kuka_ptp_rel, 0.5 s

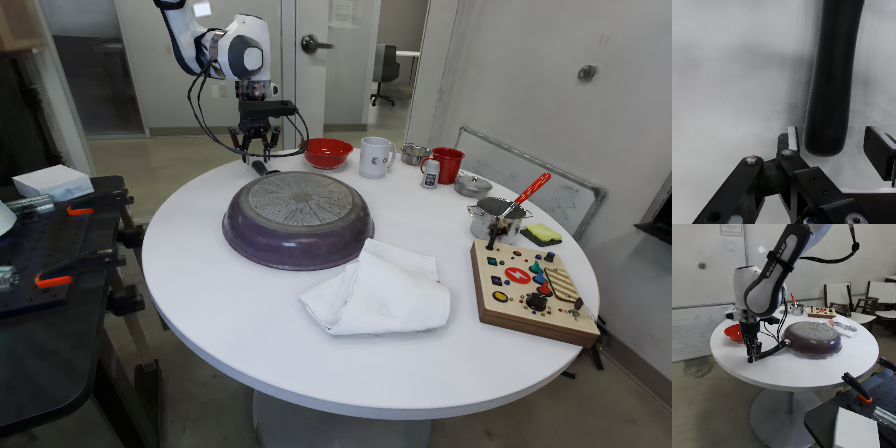R joints 10 41 18 -114 -23 150 -49, 514 290 25, -2 0 -100, -100 -7 2, 52. Camera 321 -599 368, 39 76 -52, 90 -42 6

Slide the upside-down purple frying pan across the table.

PTP_REL {A1 -0.07, A2 0.48, A3 -0.02, A4 0.10, A5 -0.10, A6 0.36, A7 -0.27}
GRIP(48.6)
